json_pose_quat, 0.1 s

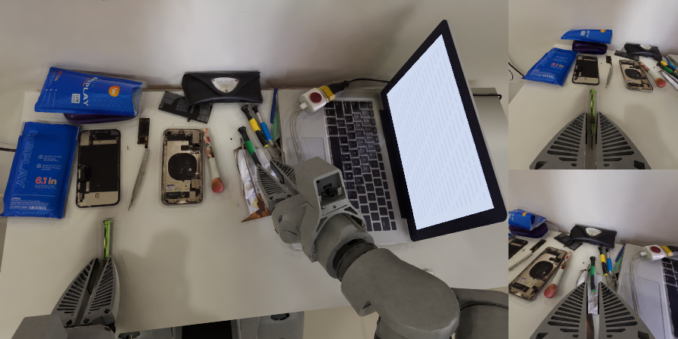R 556 -122 56, 71 23 -67, 31 -95 0, 18. L 417 161 19, 78 -7 -62, 0 -99 11, 17. Camera 369 -2 609, 32 -16 -93, -10 -99 13
{"right": {"position": [0.556, -0.122, 0.056], "rotation": [0.063, -0.903, -0.141, -0.400], "gripper": 0.018}, "left": {"position": [0.417, 0.161, 0.019], "rotation": [0.049, 0.900, 0.025, 0.433], "gripper": 0.017}}

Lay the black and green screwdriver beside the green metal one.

{"left": {"position": [0.415, 0.162, 0.031], "rotation": [0.050, 0.901, 0.026, 0.431], "gripper": 0.018}}
